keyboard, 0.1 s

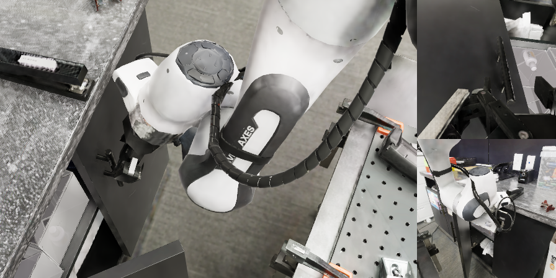R -148 860 389, -42 91 5, -17 -2 -99, 54. Camera 725, 0 90 44, 100 0 0

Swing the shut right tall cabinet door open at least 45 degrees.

-
